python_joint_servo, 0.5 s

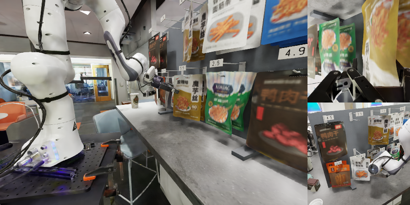R joints 5 4 29 -139 -97 121 139, 555 157 216, 79 -47 -39, 51 86 0, 59. Camera 316 -531 291, 13 97 -19, 99 -14 -3
arm.servo_j([0.089, 0.074, 0.501, -2.428, -1.700, 2.117, 2.423])
arm.gripper.move(0.059)

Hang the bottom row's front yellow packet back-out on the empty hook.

arm.servo_j([0.131, 0.216, 0.503, -2.405, -1.811, 1.940, 2.545])
arm.gripper.move(0.060)
